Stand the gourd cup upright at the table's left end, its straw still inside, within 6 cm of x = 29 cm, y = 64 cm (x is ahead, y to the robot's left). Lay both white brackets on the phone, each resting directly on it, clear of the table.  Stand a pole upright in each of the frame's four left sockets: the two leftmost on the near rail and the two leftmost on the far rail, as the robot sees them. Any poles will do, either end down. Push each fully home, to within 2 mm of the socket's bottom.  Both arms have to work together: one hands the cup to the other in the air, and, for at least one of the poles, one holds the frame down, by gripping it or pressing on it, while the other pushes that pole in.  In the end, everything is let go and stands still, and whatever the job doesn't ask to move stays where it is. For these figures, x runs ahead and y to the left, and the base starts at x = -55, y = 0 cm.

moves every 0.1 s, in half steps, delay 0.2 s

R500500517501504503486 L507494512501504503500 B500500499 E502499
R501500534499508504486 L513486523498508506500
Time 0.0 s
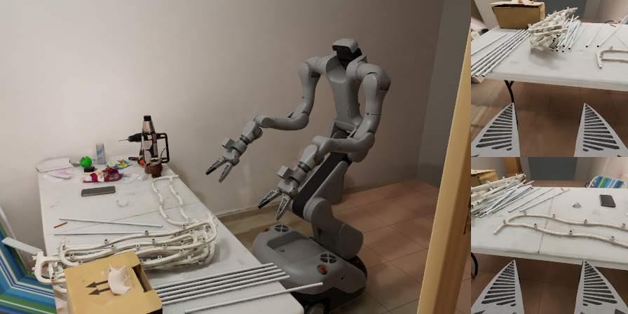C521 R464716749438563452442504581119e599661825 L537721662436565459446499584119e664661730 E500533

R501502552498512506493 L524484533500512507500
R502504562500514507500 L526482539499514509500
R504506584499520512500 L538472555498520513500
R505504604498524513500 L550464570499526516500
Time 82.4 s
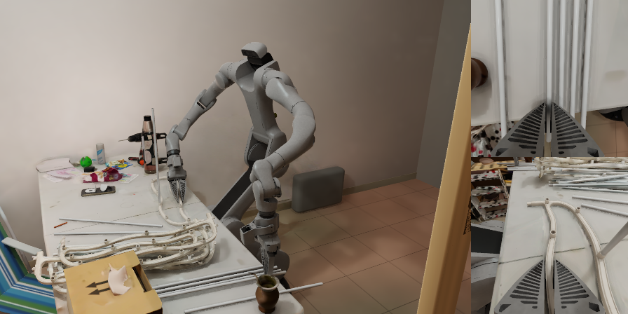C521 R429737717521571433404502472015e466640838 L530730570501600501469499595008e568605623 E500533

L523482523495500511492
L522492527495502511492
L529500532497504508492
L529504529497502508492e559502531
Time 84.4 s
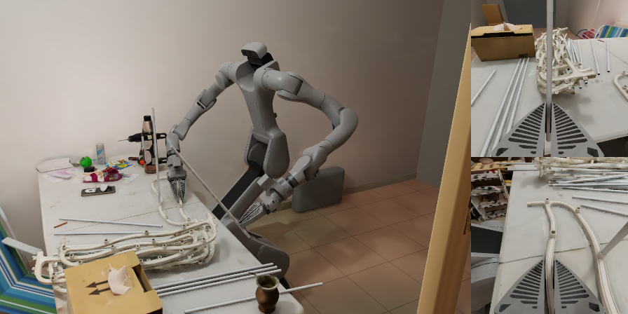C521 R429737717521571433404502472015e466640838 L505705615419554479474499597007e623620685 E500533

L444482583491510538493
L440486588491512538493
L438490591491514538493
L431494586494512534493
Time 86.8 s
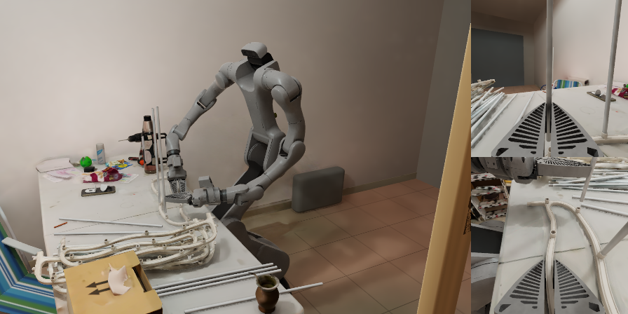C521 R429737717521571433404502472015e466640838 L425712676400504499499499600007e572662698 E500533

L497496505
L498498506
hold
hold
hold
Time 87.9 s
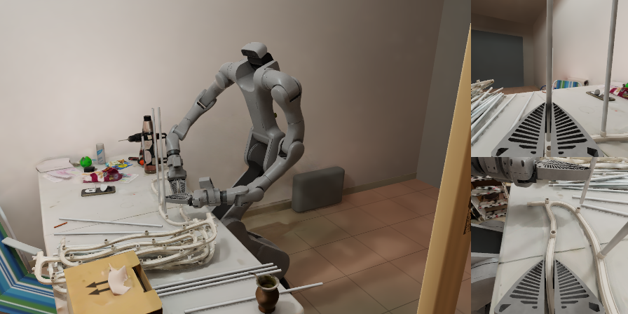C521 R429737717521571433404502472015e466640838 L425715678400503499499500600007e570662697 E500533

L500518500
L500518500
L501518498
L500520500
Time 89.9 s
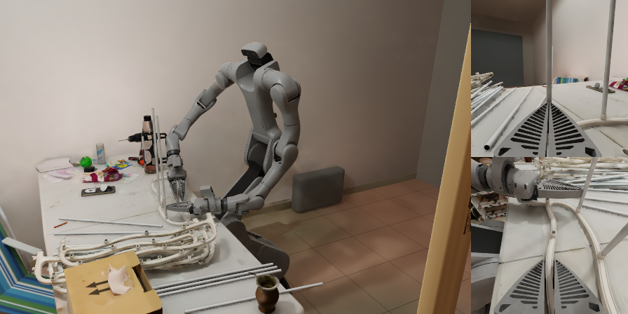C521 R429737717521571433404502472015e466640838 L426724678400503499499500600000e563664691 E500533

L500506500
hold
hold
hold
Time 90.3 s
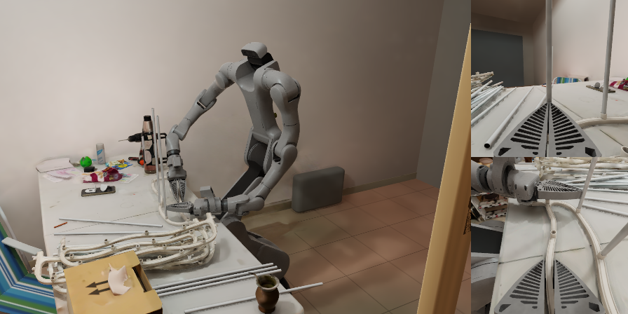C521 R429737717521571433404502472015e466640838 L426725678400503499499500600000e562664691 E500533

hold
L500500500500500500534
L500500500500500500534
L499500502500500500519
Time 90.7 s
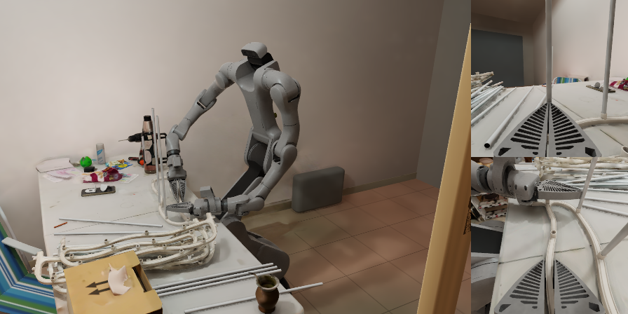C521 R429737717521571433404502472015e466640838 L426725678400503499499500600022e562664691 E500533

hold
hold
hold
hold
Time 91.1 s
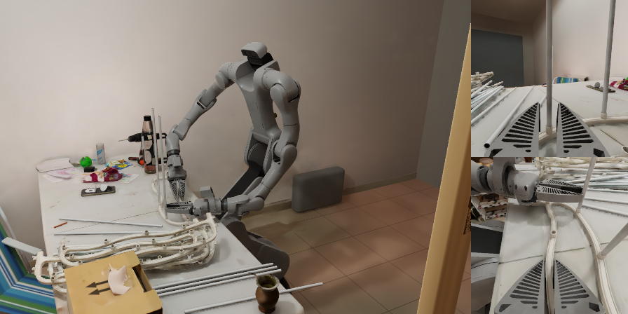C521 R429737717521571433404502472015e466640838 L426725678400503499499501600032e563664691 E500533

L510496500
L522492500
L550488498
L572482494
L592478478
L605474463
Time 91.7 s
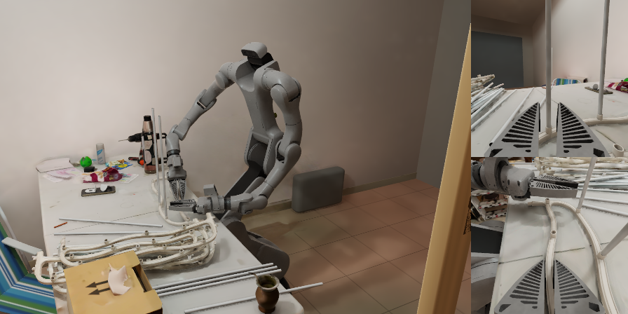C521 R429737717521571433404502472015e466640838 L435720677400502499499501600032e573661694 E500533

L609472451499496497500
L608472448
L606472447502496497500
L604472447
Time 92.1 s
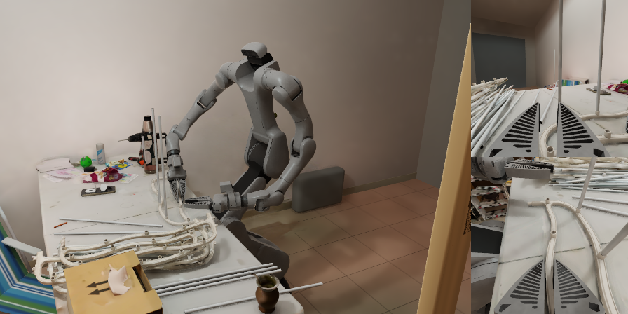C521 R429737717521571433404502472015e466640838 L453714668400502497497501600032e588656696 E500533

L600474445501496496500
L598474438500494493500
L593480431502492487500
L590486425502492482500
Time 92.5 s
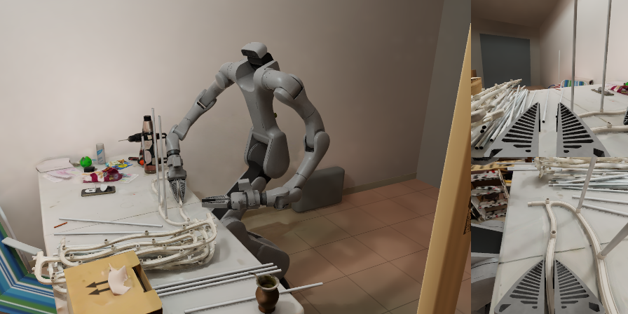C521 R429737717521571433404502472015e466640838 L473707655400504493493501600032e602646695 E500533

L582492418504490476500
L576498414506488473500
L568504411507486468500
L563510407508486464500
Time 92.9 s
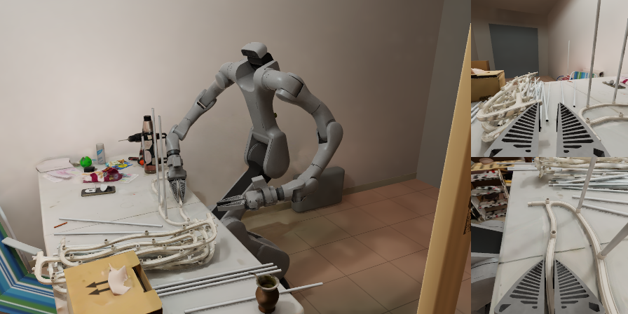C521 R429737717521571433404502472015e466640838 L491704634404522483483500599032e616632692 E500533

L559516414509488462500
L555522419511490462500
L548526426513492460500
L543530430511496459500
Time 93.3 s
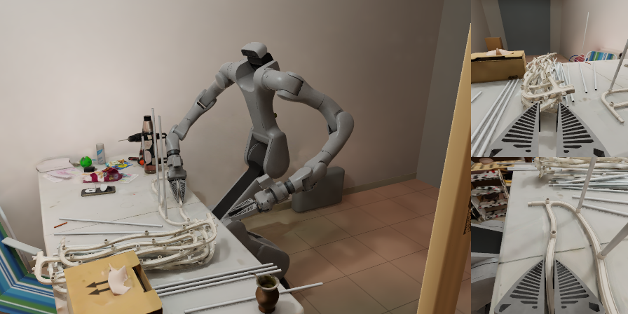C521 R429737717521571433404502472015e466640838 L502705617413544477474500597032e622622685 E500533

L538534437511498459500
L534534436513498460500
L529532440511500462500
L530534435511500462500
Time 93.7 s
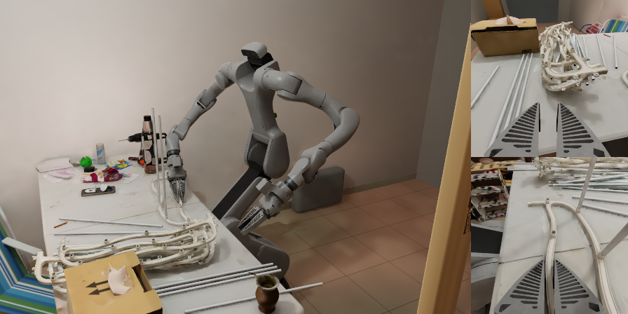C521 R429737717521571433404502472015e466640838 L511712602433571480471499596032e619614668 E500533

L530532435511498462500
L528530437510500461500
L529528440511500459495
L527522439511500462495
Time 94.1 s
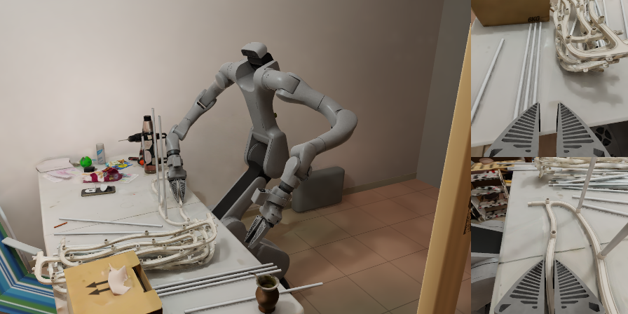C521 R429737717521571433404502472015e466640838 L517719591453587485470499595032e609610651 E500533

L522510440509500465493
L519502440507500468493
L509492444504500476493e416480445
L498482443501498481500e432496461
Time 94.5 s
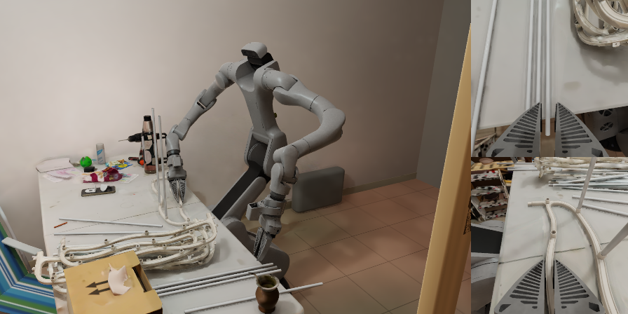C521 R429737717521571433404502472015e466640838 L524727585479598496470498595022e591604634 E500533

L493488457503498485500
L489486456502498487500
L487488462501498491500
L482492473502498494500
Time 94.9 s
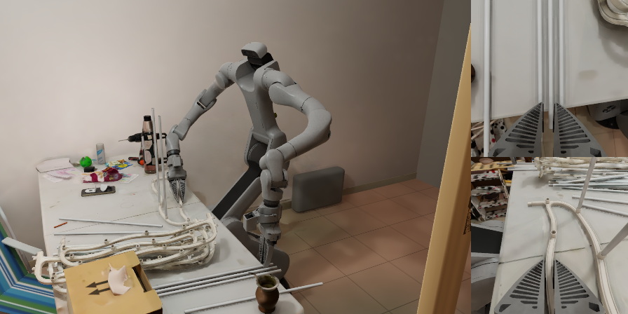C521 R429737717521571433404502472015e466640838 L528729577496600499470500595019e576604626 E500533

L489504485
L484510492
L494510498
L496504502
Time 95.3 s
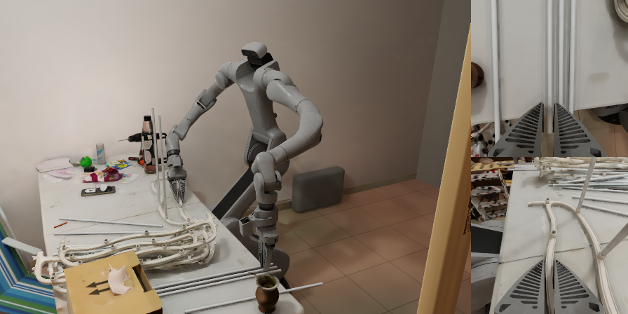C521 R429737717521571433404502472015e466640838 L527730574499600500469500595019e571605624 E500533

hold
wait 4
L497504501
L497506501
L497510501
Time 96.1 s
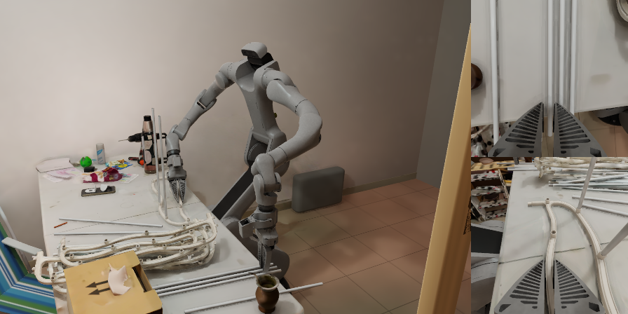C521 R429737717521571433404502472015e466640838 L526731574498600500469500595019e570606624 E500533

L498512499
L499512497
L499510497
L499510497
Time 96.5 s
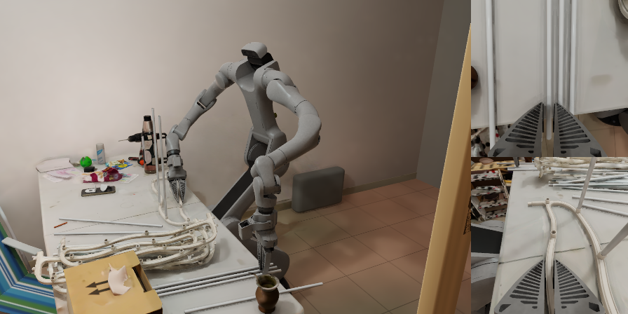C521 R429737717521571433404502472015e466640838 L526733574498600500469499595019e569608624 E500533

L501512498
L499512497
L501510498
L499504497
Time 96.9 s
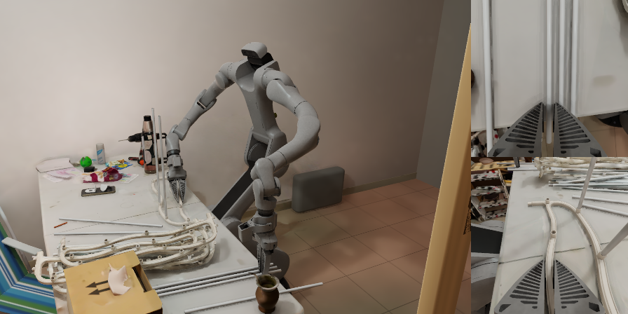C521 R429737717521571433404502472015e466640838 L526735574498600500469499595019e569609624 E500533

hold
hold
hold
hold
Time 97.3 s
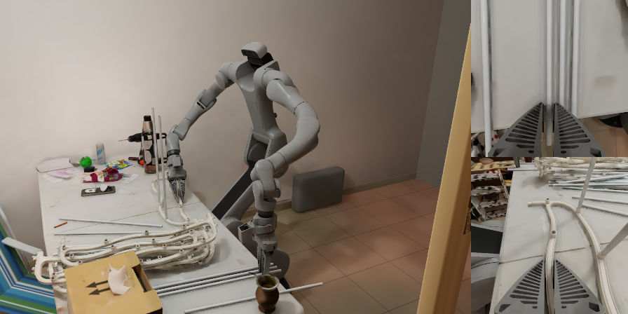C521 R429737717521571433404502472015e466640838 L526736574498600500469499595019e568609624 E500533

L501500498500498500481
L501500498500498500481
L500500500500500500491
L500500500500500500491
L500500500500500500491
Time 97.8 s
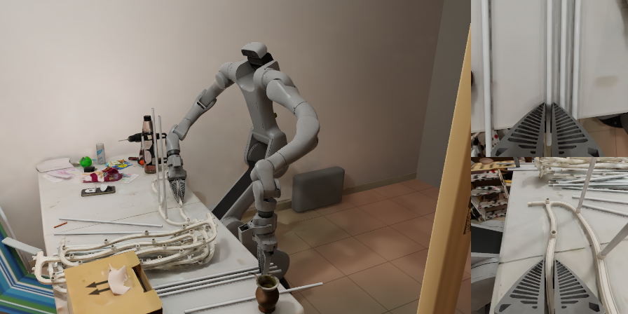C521 R429737717521571433404502472015e466640838 L526735574498600500469499595009e569608624 E500533

L508492503
L514484505
L522474510499500502491
L528468516498500503491
L530476523498500506491
L526486530496500509491
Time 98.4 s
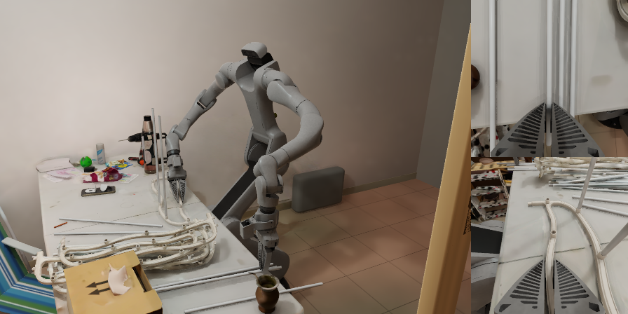C521 R429737717521571433404502472015e466640838 L527729575493600498468500595009e576604626 E500533

L521494533495502511491
L527504542499504509491
L525502549498502513491e579518547
L518498551498502518491e594534561
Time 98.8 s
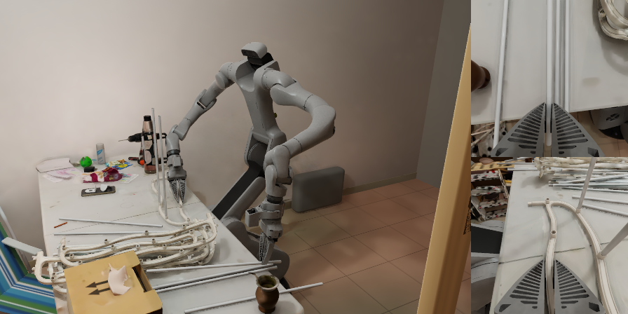C521 R429737717521571433404502472015e466640838 L526723577481598492469502595009e590601633 E500533

L516502576500500524491
L497488575495502533491
L486482573492502536491
L478478572492502536491
